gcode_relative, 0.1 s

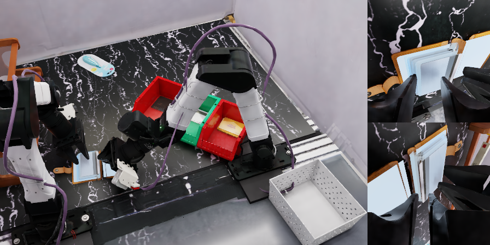R 163 136 38, 12 79 -60, 10 59 80, 14. L 203 196 35, -7 -33 -94, -12 -93 34, 31. Camera -579 169 964, 63 -24 -74, -36 -93 0

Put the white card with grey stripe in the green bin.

T1 G91 G1 X0.0 Y0.7 Z-0.8
T2 G91 G1 X-0.4 Y0.4 Z0.0 A0.0 B0.0 C0.0 S30.4
